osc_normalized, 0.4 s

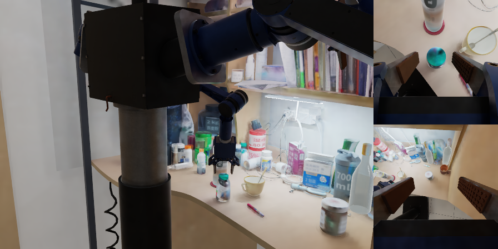R 293 -464 573, 54 4 -84, -2 -100 -6, 75. L 401 63 130, 35 32 -88, 68 -73 0, 61. Base. Camera -578 -767 616, 66 71 -22, 73 -68 0

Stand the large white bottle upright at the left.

[0.000, 0.000, 0.000, 0.000, 0.000, 0.000, -1.00, 0.004, 0.456, 0.231, 0.044, -0.041, 0.037, -0.63, 0.000, 0.000, -0.001]
